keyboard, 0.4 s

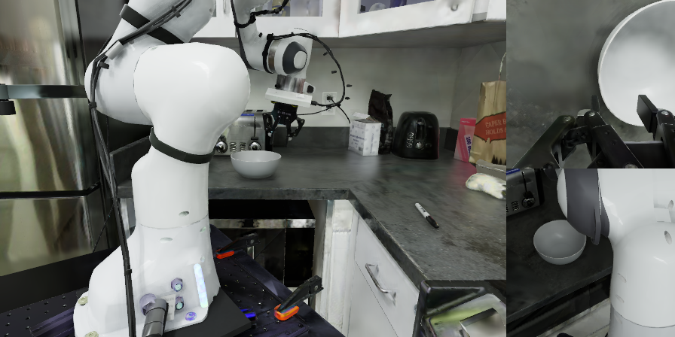R 86 186 1021, -15 98 10, -97 -17 18, 46. Camera 298, 0 26 97, 100 0 0

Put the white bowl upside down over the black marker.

> d7 s5 k1 x1
